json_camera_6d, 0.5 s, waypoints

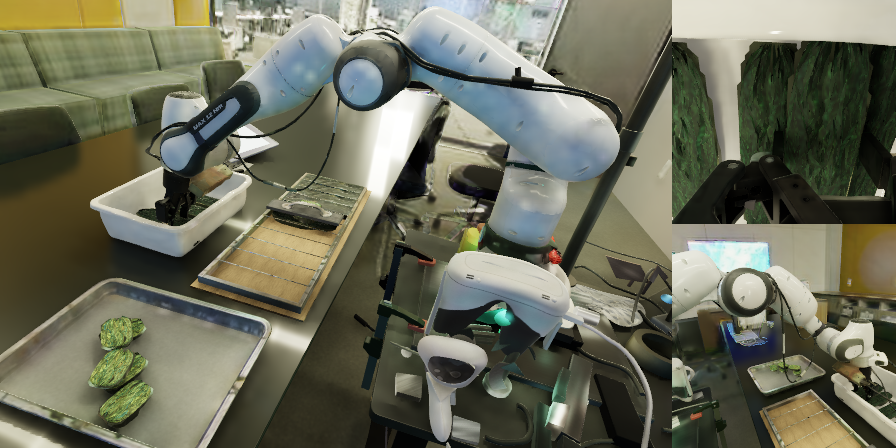R -421 -3 990, -28 80 53, -28 46 -84, 59. Camera 586, 12 -86 -50
{"arm": {"position": [-0.421, -0.003, 0.990], "rotation": [0.919, 0.383, -0.092, -0.276, 0.458, -0.845], "gripper": 0.059}}

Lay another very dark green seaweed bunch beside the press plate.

{"arm": {"position": [-0.427, -0.003, 0.992], "rotation": [0.911, 0.404, -0.080, -0.277, 0.458, -0.845], "gripper": 0.058}}
